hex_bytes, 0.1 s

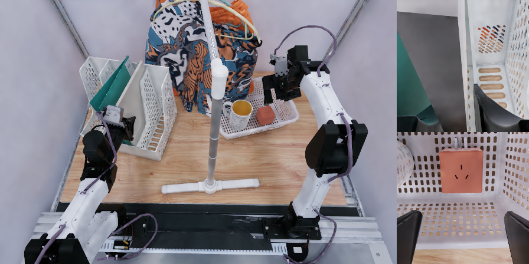R 299 688 558, -12 88 46, 97 1 24, 76. L -253 647 450, 25 3 97, 97 6 -25, 13. Camera 858, -1 86 51, 100 1 0

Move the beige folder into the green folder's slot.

8008008008008008001567EC8028017F27FB808FFF
